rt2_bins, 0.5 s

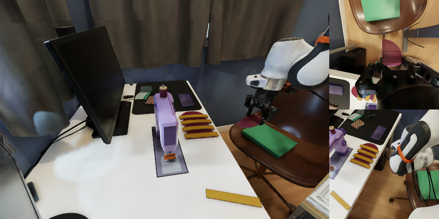R 372 64 37, 1 3 -100, -99 12 -1, 70. Camera 98 691 460, 74 -39 -55, -48 -88 -2

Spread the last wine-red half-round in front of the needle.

0 125 181 150 128 127 187 85
